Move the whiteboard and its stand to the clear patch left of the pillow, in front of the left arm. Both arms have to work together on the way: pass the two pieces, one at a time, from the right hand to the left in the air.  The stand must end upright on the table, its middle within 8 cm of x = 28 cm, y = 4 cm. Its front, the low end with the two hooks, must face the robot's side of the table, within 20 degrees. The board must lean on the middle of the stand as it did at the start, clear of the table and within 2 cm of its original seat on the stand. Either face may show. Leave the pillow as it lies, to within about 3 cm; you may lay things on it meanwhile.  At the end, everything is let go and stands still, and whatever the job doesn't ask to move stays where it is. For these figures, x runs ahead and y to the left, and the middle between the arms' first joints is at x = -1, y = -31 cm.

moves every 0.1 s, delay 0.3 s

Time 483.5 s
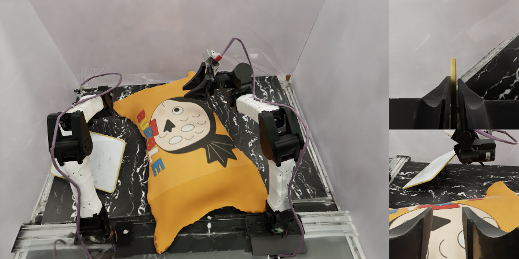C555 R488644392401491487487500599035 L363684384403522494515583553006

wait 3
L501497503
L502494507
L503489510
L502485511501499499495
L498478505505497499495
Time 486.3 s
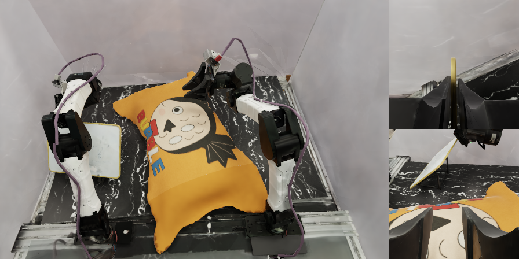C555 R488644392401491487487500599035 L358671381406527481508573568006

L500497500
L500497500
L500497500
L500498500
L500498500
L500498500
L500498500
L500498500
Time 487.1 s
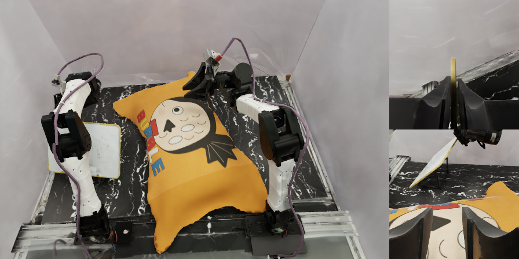C555 R488644392401491487487500599035 L357671381406527481508573567006

L500498500
L500498500
hold
hold
hold
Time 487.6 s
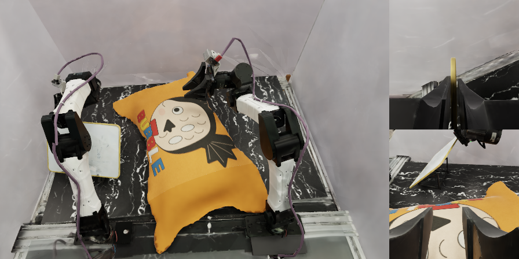C555 R488644392401491487487500599035 L357670381406527481508573568006

hold
L503501504502501501495
L505502508505502502495
L506506510505502502495
L505510511503501502495
L504508509
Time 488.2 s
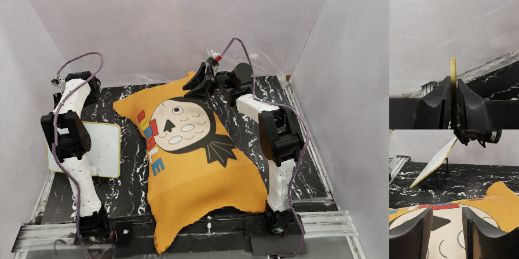C555 R488644392401491487487500599035 L357670381406527482508572568006

L504508507
L504512506498501502495
L503518504495501502495
L503523503493501503495
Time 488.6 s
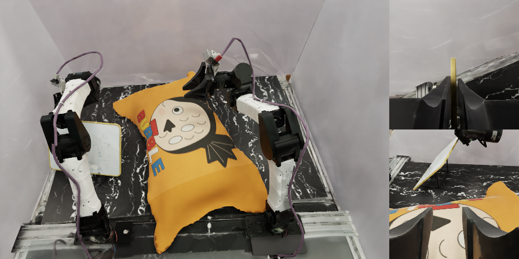C555 R488644392401491487487500599035 L357670382405528483507569572006

L503526503491501503495
L503526503491501503495
L502526503491501503495
L502525501490501504495
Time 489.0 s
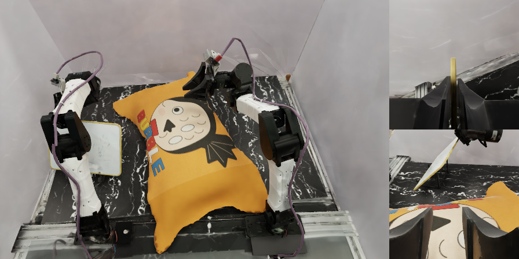C555 R488644392401491487487500599035 L357670382405528483507569572006

L502523500491501504495
L502524500490501504495
L502524500490501504495
L502523500490501504495
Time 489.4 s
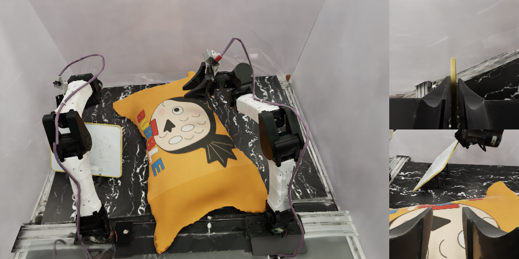C555 R488644392401491487487500599035 L358674382406527482507571570006

L502521501491502504495
L502518501492502504495
L502516502493502503495
L502513503495502503495
